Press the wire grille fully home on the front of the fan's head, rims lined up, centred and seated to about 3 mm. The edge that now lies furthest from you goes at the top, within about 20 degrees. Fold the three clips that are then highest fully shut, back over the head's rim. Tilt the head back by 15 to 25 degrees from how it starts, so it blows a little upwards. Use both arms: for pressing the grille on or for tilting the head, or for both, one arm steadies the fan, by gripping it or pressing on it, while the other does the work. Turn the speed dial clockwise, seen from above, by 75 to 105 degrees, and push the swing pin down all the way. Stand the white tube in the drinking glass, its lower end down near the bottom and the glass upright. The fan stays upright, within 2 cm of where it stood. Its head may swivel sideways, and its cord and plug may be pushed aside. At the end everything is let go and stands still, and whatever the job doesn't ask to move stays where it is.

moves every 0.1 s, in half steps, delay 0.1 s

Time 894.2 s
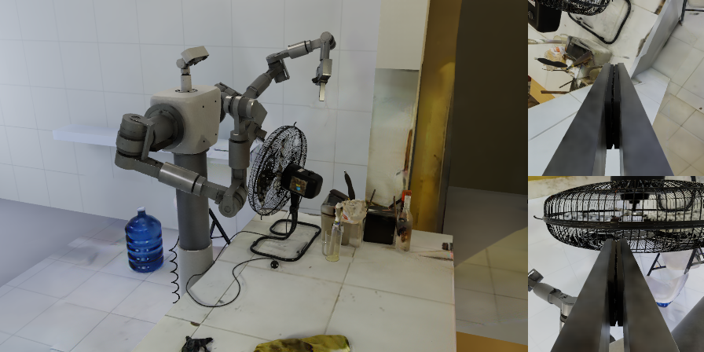C520 R498613690533557575457580458000e476643627 L572598821491591459494540591000e519559887

L478480384522520496500e558468416
L469492379518522496500e558482416
L460502378514524497500e557494414
L453508381511524500500e559502412
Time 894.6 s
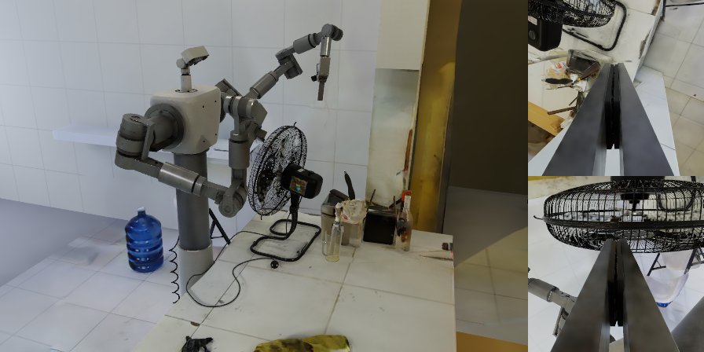C520 R498613690533557575457580458000e476643627 L565595795489596474510527596000e531554869

L446514386507524502500e557512412
L442518391505524502500e553522414
L439520401504524505500e549528415
L436520411500522506500e544534419
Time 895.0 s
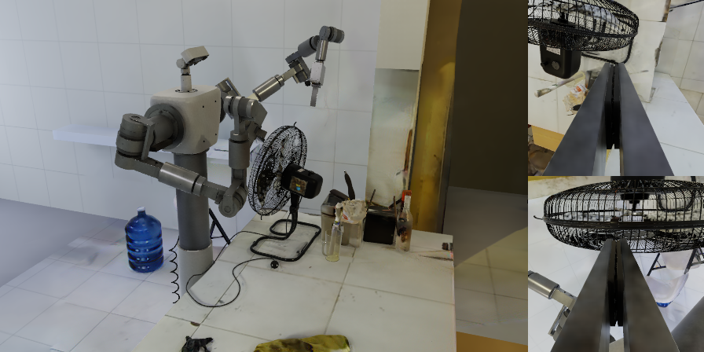C520 R498613690533557575457580458000e476643627 L553598771483597480527524593000e542558851

L436518421498520507500e538538426
L437518430498520507500e533538430
L441516439497518508500e527538436
L447512450497514508500e522538445
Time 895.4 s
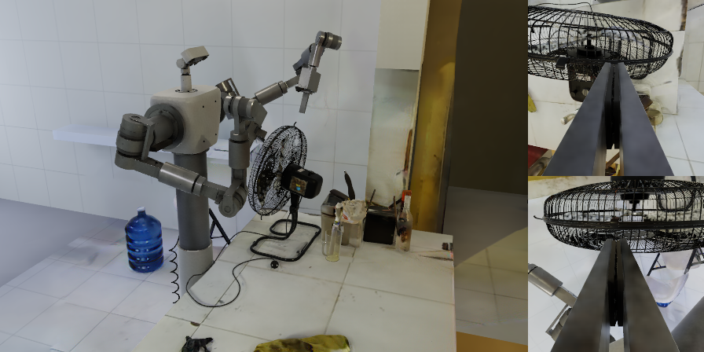C520 R498613690533557575457580458000e476643627 L539601756475595481538527588000e549565836

L452510458497512508500e518534451
L459508466497510508500e514530458
L467508476498508507500e511526468
L477504483500506504500e506518476
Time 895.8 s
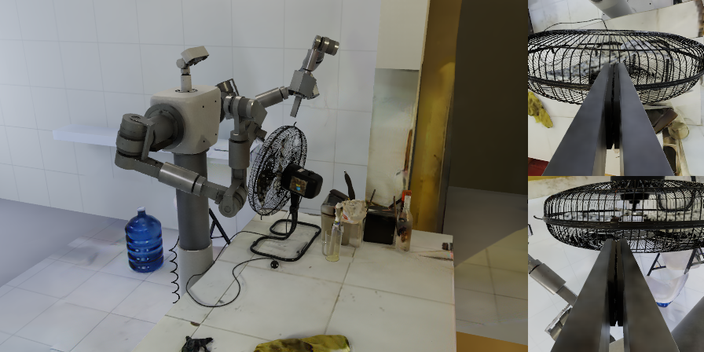C520 R498613690533557575457580458000e476643627 L530603749469593482543531585000e552572828

L488502492e504510488
L495502498e501506497
hold
hold
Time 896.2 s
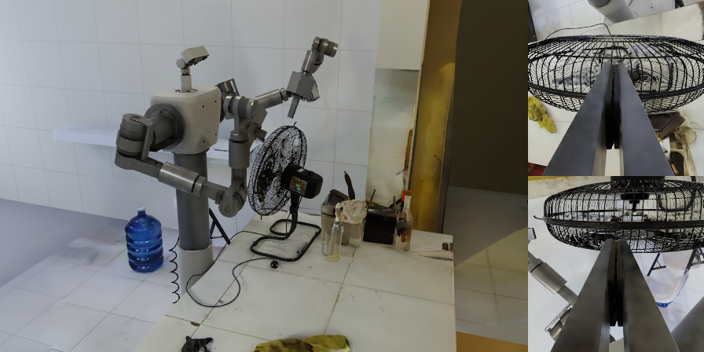C520 R498613690533557575457580458000e476643627 L529603748468593482544532584000e553574825

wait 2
L504516494498500501500
L508532488
L525526480
L538514475
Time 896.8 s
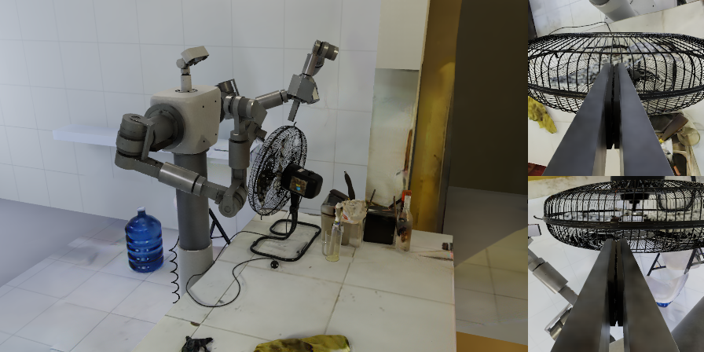C520 R498613690533557575457580458000e476643627 L531607745467593481544533584000e553576824

L540510474
L541512474
L520516484
L499520492
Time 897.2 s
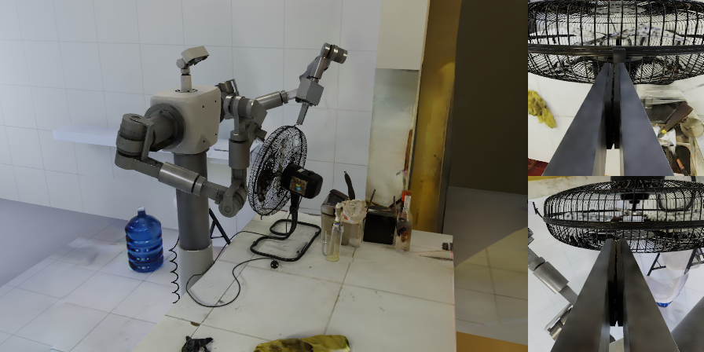C520 R498613690533557575457580458000e476643627 L539610740468593481544533584000e554577820

L493522494
L492522497
L490512502
L491502504
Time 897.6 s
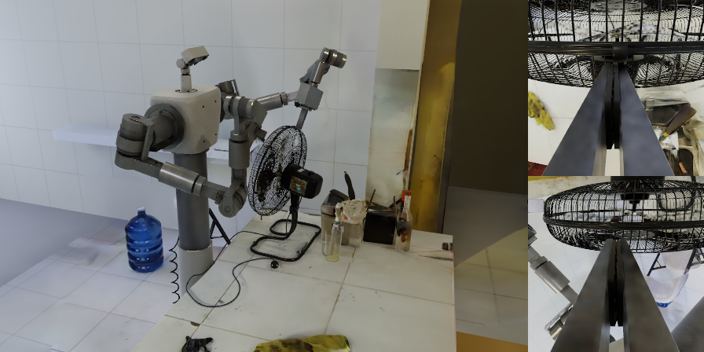C520 R498613690533557575457580458000e476643627 L537614739468593481544532584000e554579820

L495500504
L499500503
L503490501
L508482503
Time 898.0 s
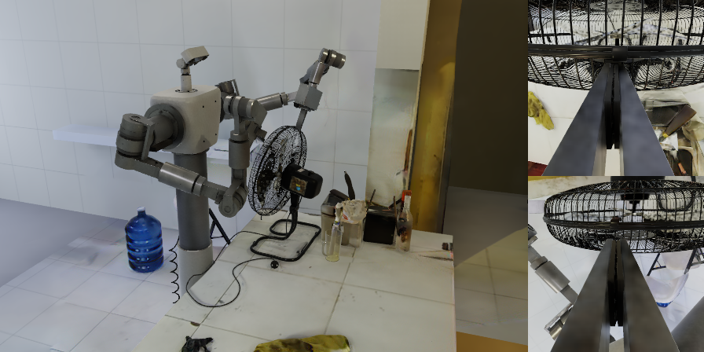C520 R498613690533557575457580458000e476643627 L537614740468593481543532584000e554579821

L507480506
L504480505
L498488505
L489496506
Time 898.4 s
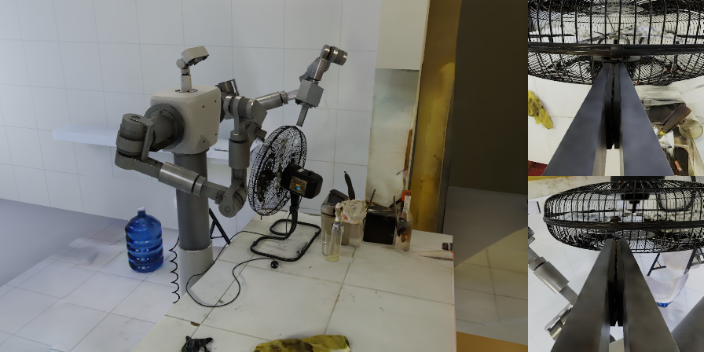C520 R498613690533557575457580458000e476643627 L538610741468593481544532584000e554577821

L493500503
hold
hold
hold
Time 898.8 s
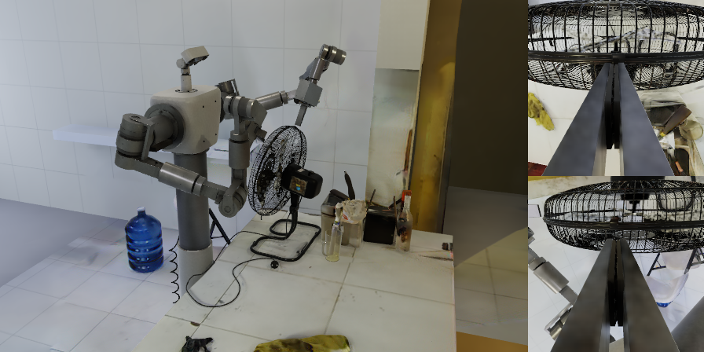C520 R498613690533557575457580458000e476643627 L537610741468593482544532584000e554577821

L500502500
L498504501
L498506501
L497508499
L497508499
L498506501
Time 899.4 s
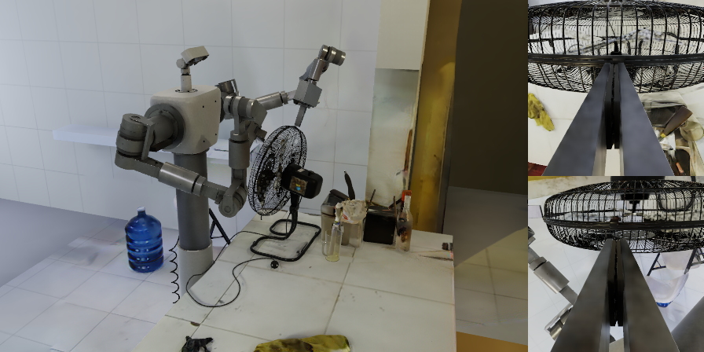C520 R498613690533557575457580458000e476643627 L536611741467593482544532584000e554578821

L497504499
hold
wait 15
L504492500
L507486502
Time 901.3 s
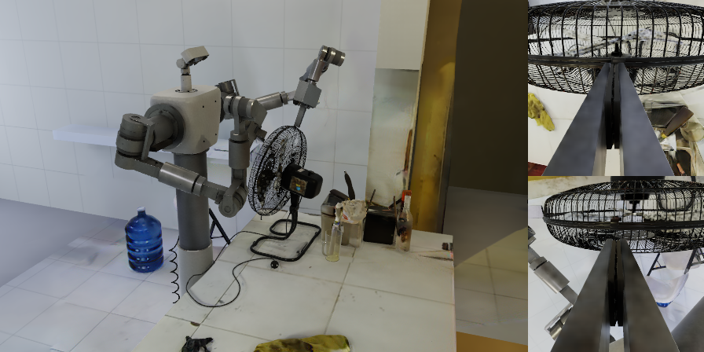C520 R498613690533557575457580458000e476643627 L536611741467593481544532584000e554578821

L515480501
L524478495
L522484492
L521492492
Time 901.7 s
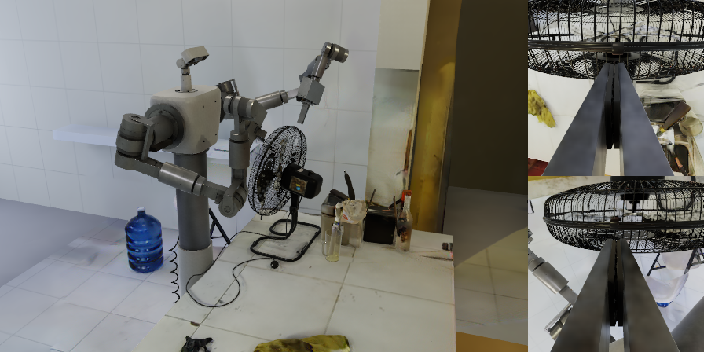C520 R498613690533557575457580458000e476643627 L540607740467592481544533584000e553575820

L511498496
hold
hold
hold
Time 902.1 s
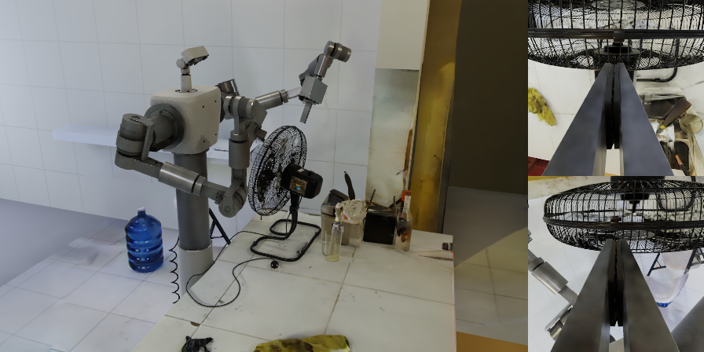C520 R498613690533557575457580458000e475644625 L542607740467592481543533584000e552573814

R496506484499498496540 L510502481511504494540
R494514468500494494540 L519504461519506488540
R491524448500490489540 L527508434531506480534
R487530432501488485531 L537512418540508474511
R488534428501490485517 L532530415530496482500
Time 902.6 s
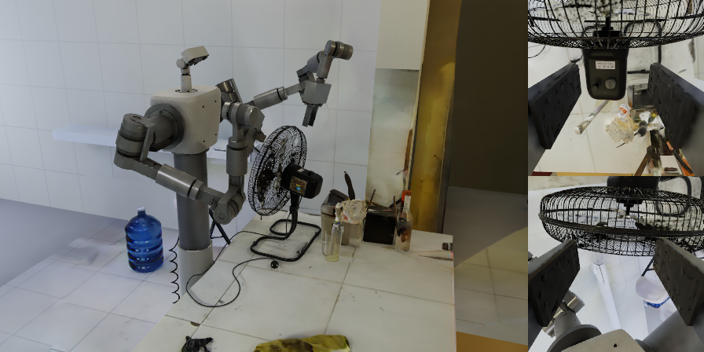C520 R496617680532555578468583455067e471649619 L548609727480598503551508586051e547567795

R488534428501490487500 L523550421518482491500
R489530436502490489500 L516570436511474494500
R489526442502490489500 L509582450507472495500
R493518460501494491500e468522461 L503578473504480499500
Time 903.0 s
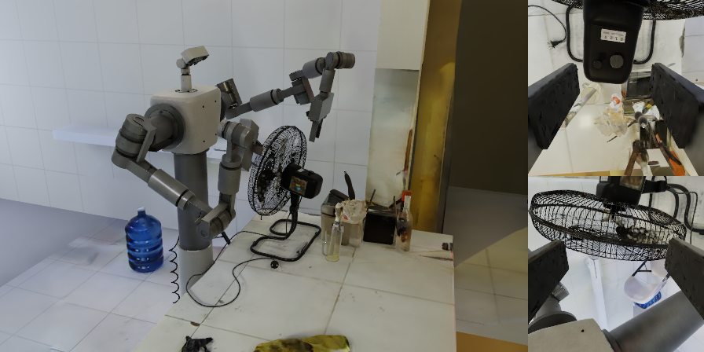C520 R493624666531551581481586453071e463658610 L552623713484598510535496594051e540569775

R496512478501498497500e478512470 L494572496502488499500
R498506490 L489568506502490499500
L490568512502488499500
L490562512502490499500
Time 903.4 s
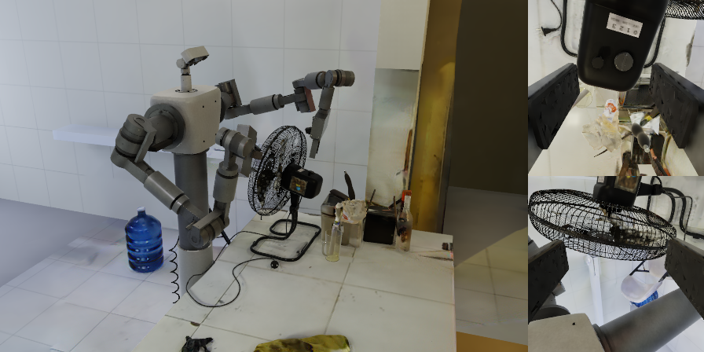C520 R492625663531550581482587453071e459660605 L550638713484598510525494597051e543577777

L491554510500492500500
L494536507
L496520506500498500500
L499510503
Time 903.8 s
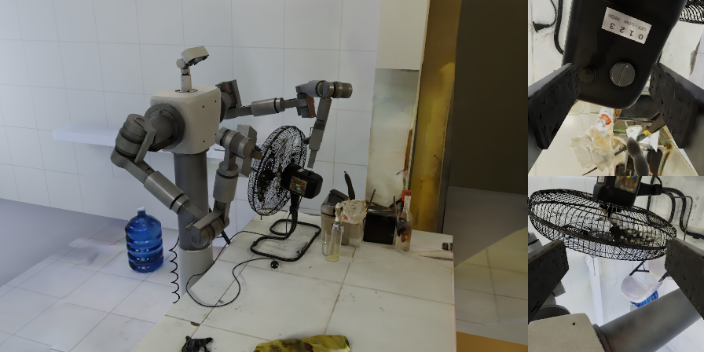C520 R492625663531550581482587453071e459660605 L549647715484598510522494597051e546582781

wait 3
L500502500
L500504500
L501504502
L501504502
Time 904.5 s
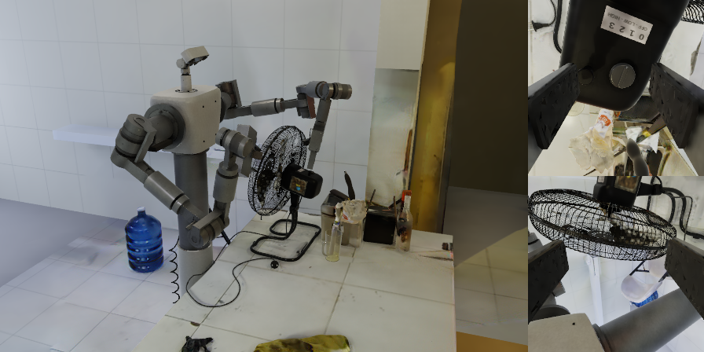C520 R492625663531550581482587453071e459660605 L549647715484598510522494597051e547583781

L501504502
L501504502502498499500
L501506502
L500506500
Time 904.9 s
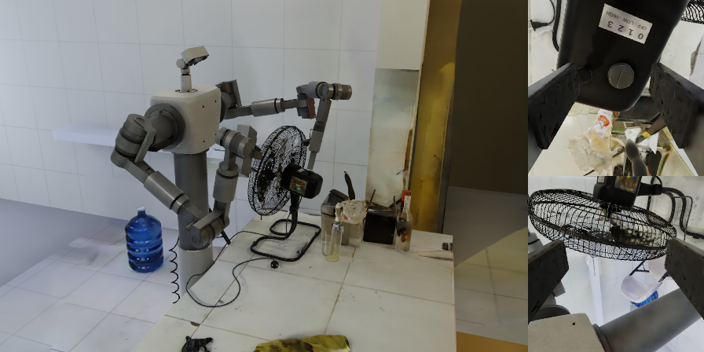C520 R492625663531550581482587453071e459660605 L549648715484598510521493598051e547583782

L502504499
L503502501
L501504502
L501504502
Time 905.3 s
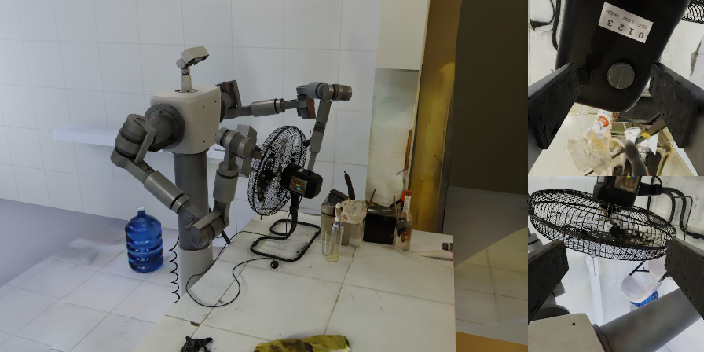C520 R492625663531550581482587453071e459660605 L549649715484598510521493598051e547584782

L501504502
L501506502
L501506502
L500504500
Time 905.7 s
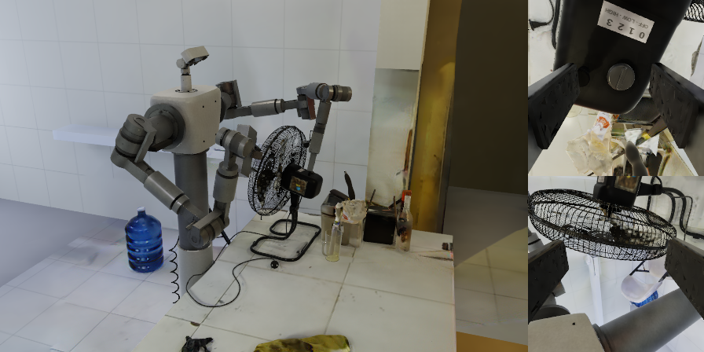C520 R492625663531550581482587453071e459660605 L549650715484598510521493598051e547584782

L500504500
L501506502
L501506502
L501504502
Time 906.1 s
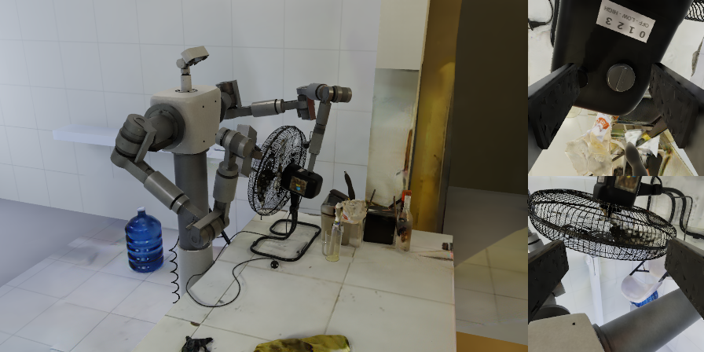C520 R492625663531550581482587453071e459660605 L549651716484598510521493598051e547585782

L500504500
L500504500
L500504500
L500506500
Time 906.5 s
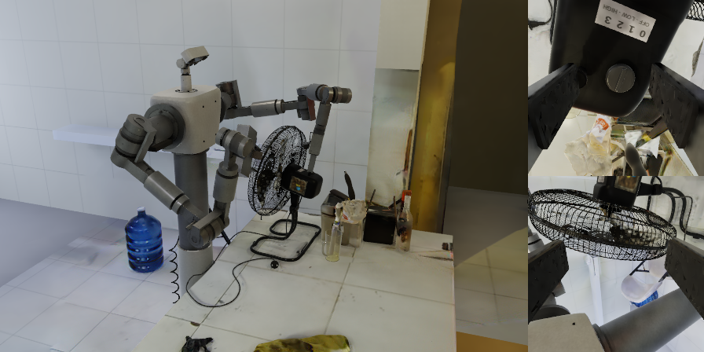C520 R492625663531550581482587453071e459660605 L549651716484598510521493598051e547585782

L500506500
L500504500
L498504501
L498506501
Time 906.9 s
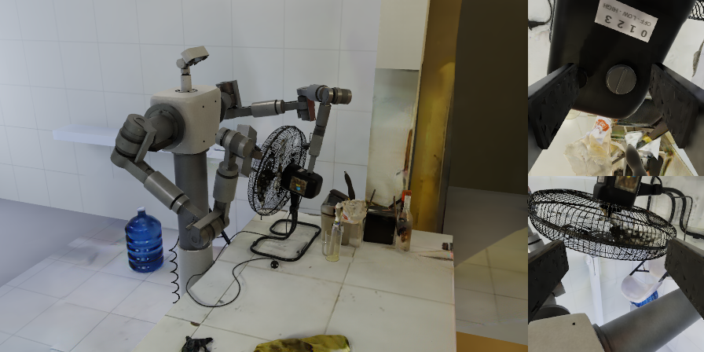C520 R492625663531550581482587453071e459660605 L549652716484598510521493598051e547586782

L501506502
L501504502
hold
hold
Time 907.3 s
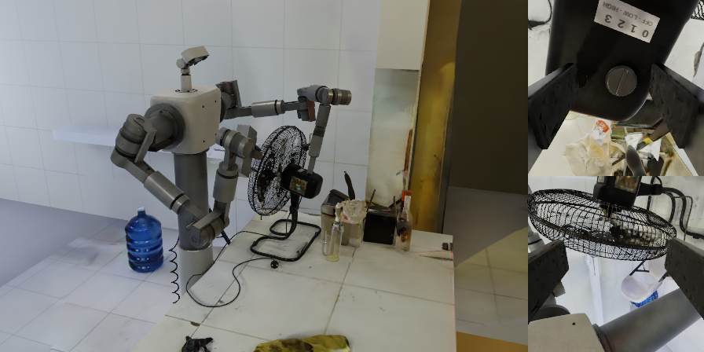C520 R492625663531550581482587453071e459660605 L549653716484598510521494598051e548586783

hold
L500498500
L500496500
hold
L502496499500500500488
L502492499500500500488
L503496503505468496500
L504500505511436494500
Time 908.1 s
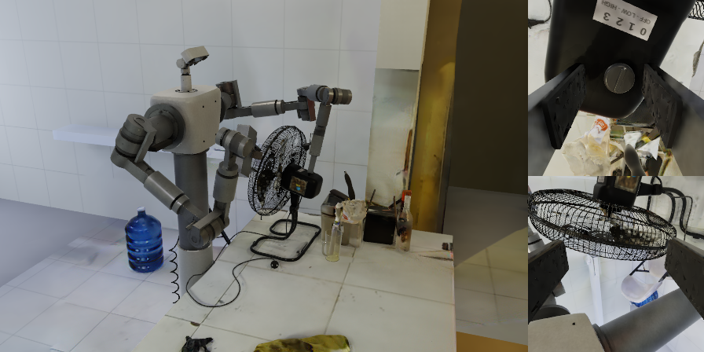C520 R492625663531550581482587453071e459660605 L550652716484598510509491599040e548586783

L504502505509436495500
L504502505509440495500
L501508504506468498500
L499512503
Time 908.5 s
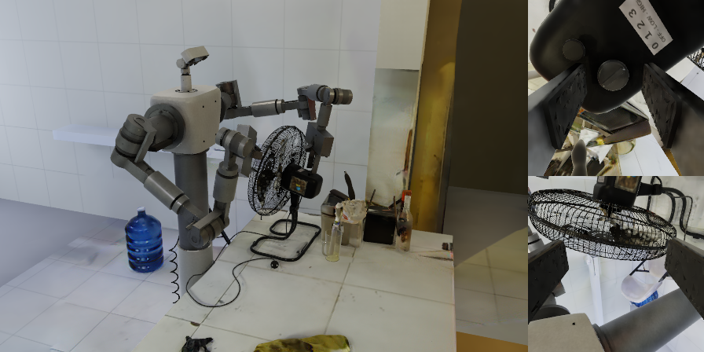C520 R492625663531550581482587453071e459660605 L551653717484598510469486594040e548585784

L499512503
L498510501
L498506501
L498504501
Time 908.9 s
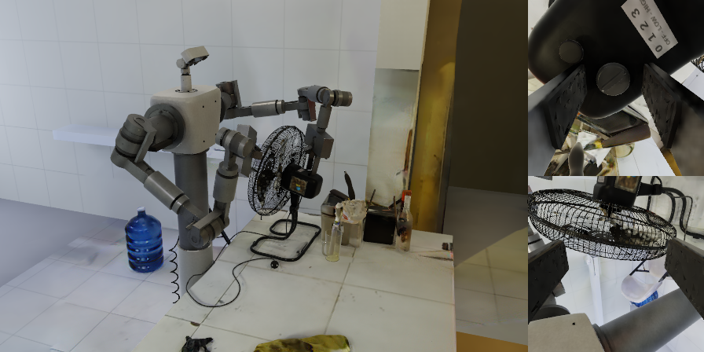C520 R492625663531550581482587453071e459660605 L550655717483598509470486594040e548586785

hold
hold
hold
hold
L500500500500500500481
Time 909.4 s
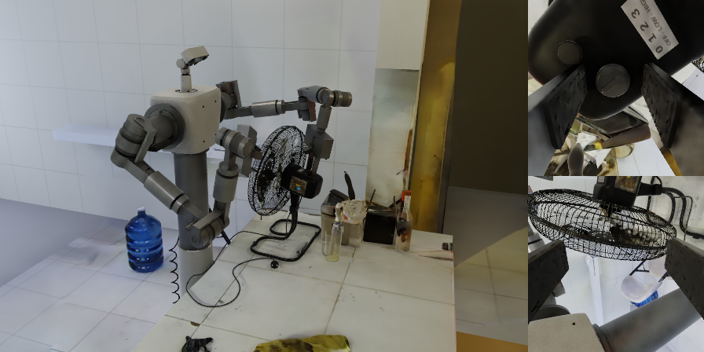C520 R492625663531550581482587453071e459660605 L550655717483598509470486594040e548586785

L500500500500500500481
L500500500500500500494
L503502503
hold
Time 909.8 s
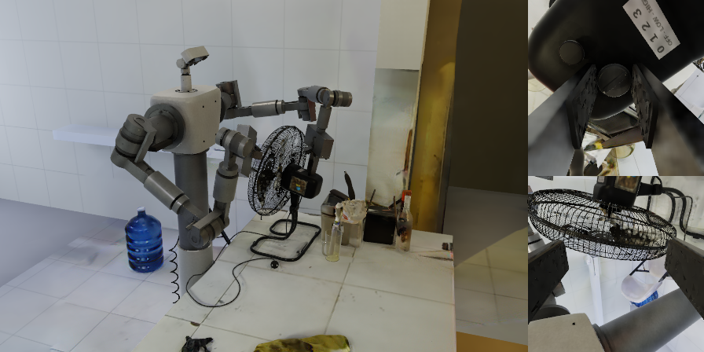C520 R492625663531550581482587453071e459660605 L550655717483598509469486594025e548587785

hold
L500500500500500500506
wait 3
L500500500496518501500
L500500500494534502500
L500500500491552505500
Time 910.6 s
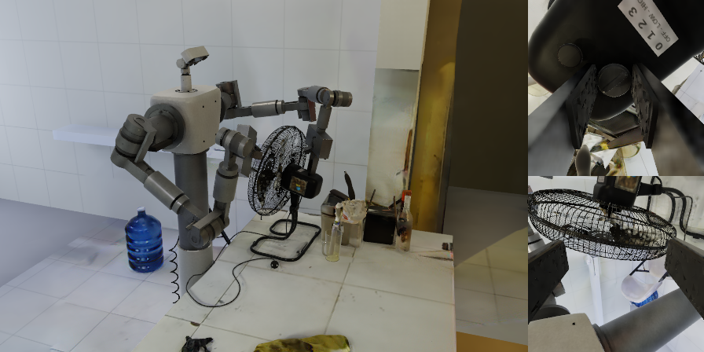C520 R492625663531550581482587453071e459660605 L550655717484598509482488598025e548587784

L500500500489570506500
L501500502489572506500
L500500500488570507500
L500502500488572507500
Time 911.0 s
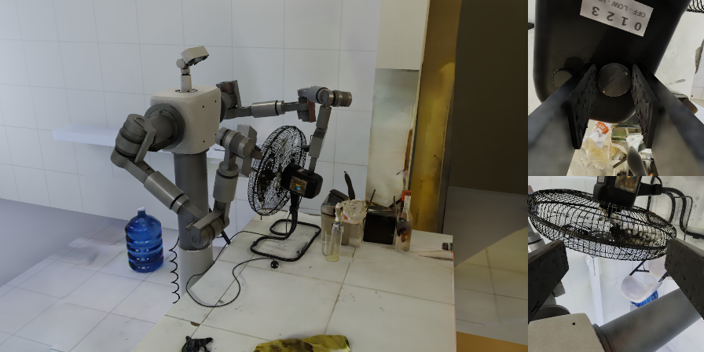C520 R492625663531550581482587453071e459660605 L550655717484598510538497592025e548588784

L500502500488572507500
L500500500489572506500
L500500500489572506500
L500500500489564506500
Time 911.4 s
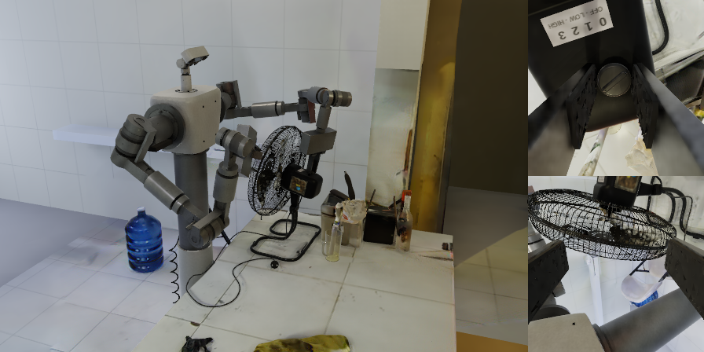C520 R492625663531550581482587453071e459660605 L550655717485598510583507556025e549589784

L500500500491556505500
L500500500495536504500
L500500500497520503500
L500502500498510501500
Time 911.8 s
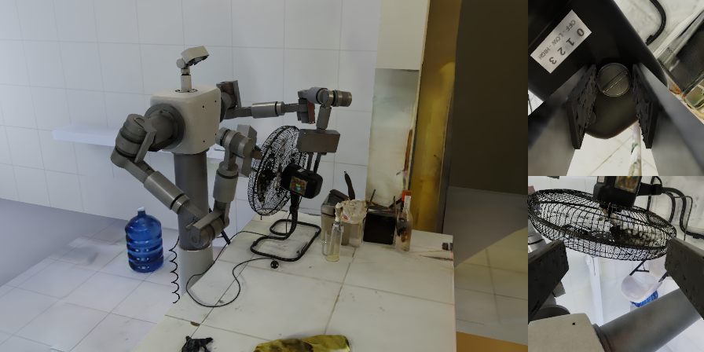C520 R492625663531550581482587453071e459660605 L550655717484598510595513528025e548589784

hold
hold
hold
L500500500500500500516
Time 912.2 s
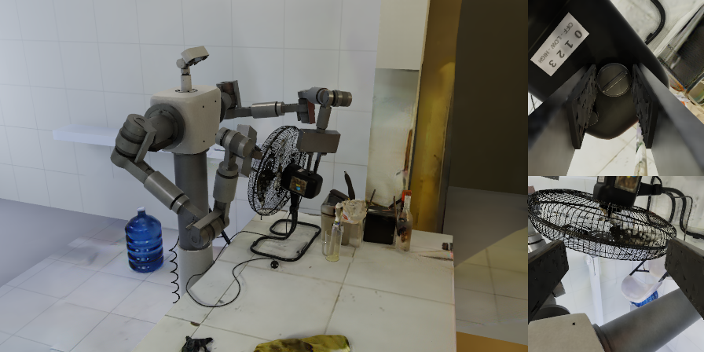C520 R492625663531550581482587453071e459660605 L550655717484598510596512527025e549589784

L500500500500500500516
L502500499500500500505
hold
hold
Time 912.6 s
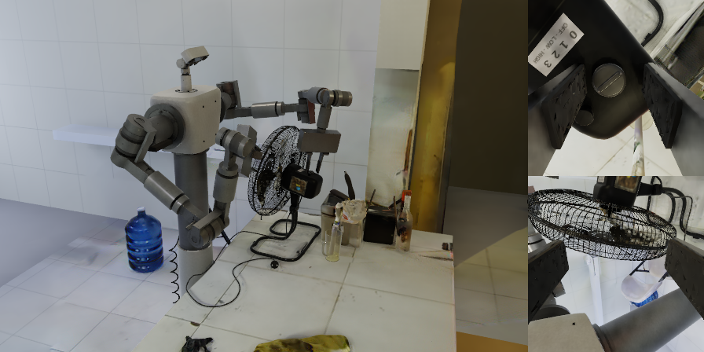C520 R492625663531550581482587453071e459660605 L551655718485598510595512527040e548589784

hold
L502490499
L504480499
L505464496
L507452495
L511444494
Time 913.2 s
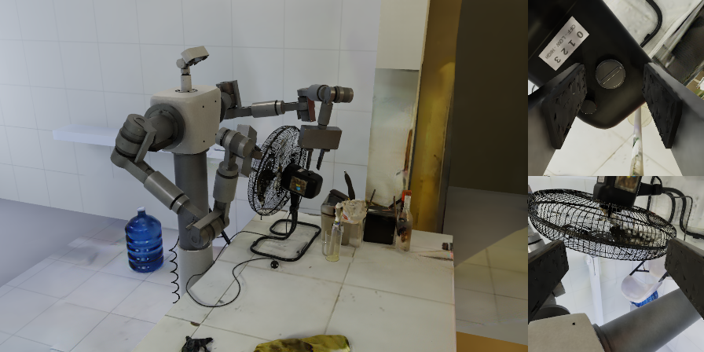C520 R492625663531550581482587453071e459660605 L552648717484598510595512528040e547585782

L511436494
L508440493
L508450493
L507466495
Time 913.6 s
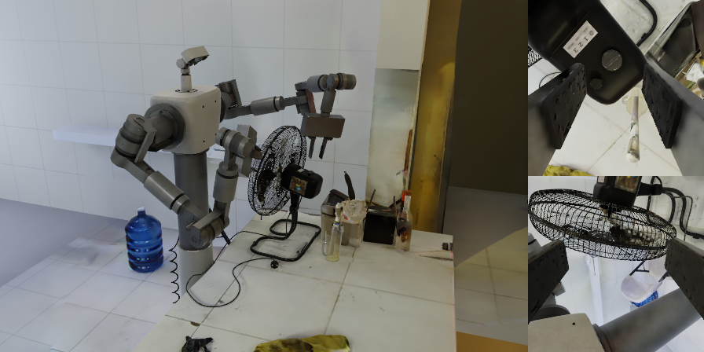C520 R492625663531550581482587453071e459660605 L554636716484598510595513527040e545578779

L504478499
L502490499
hold
hold
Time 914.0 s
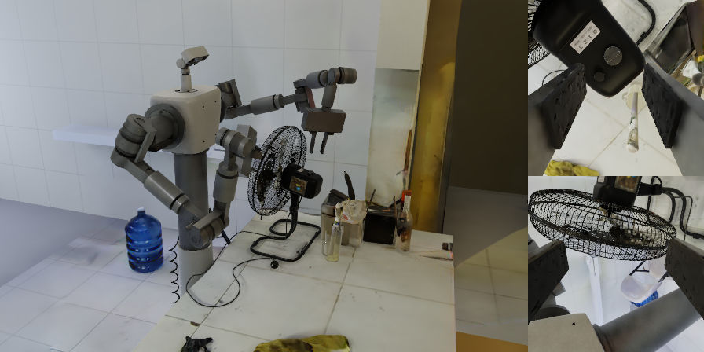C520 R492625663531550581482587453071e459660605 L554633715484598509595513527040e543576778

hold
hold
hold
hold
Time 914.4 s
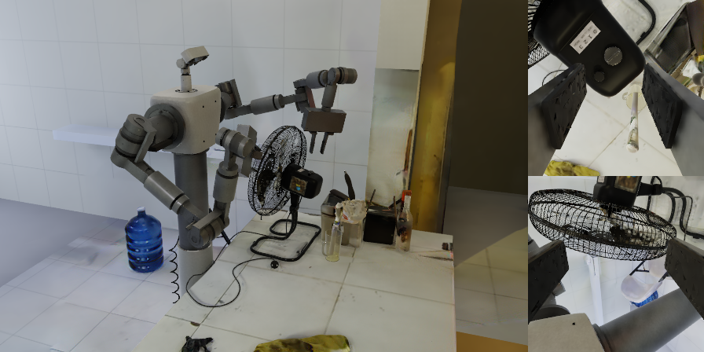C520 R492625663531550581482587453071e459660605 L554633715484598509595513527040e543576778

hold
hold
hold
hold
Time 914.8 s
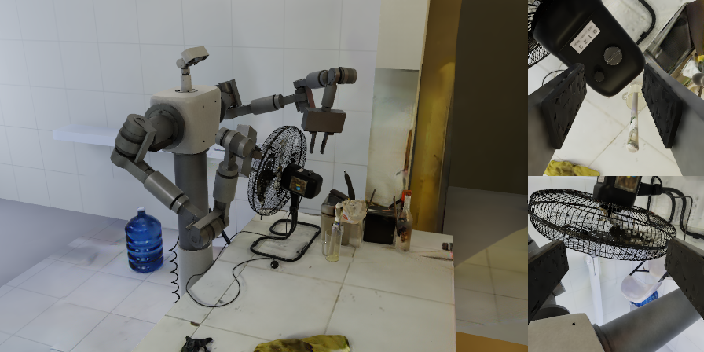C520 R492625663531550581482587453071e459660605 L554633715484598509595513527040e543576778

hold
hold
hold
hold
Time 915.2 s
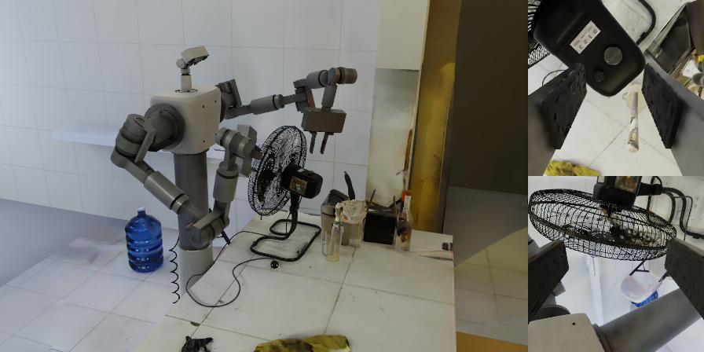C520 R492625663531550581482587453071e459660605 L554633715484598509595513527040e543576778

done
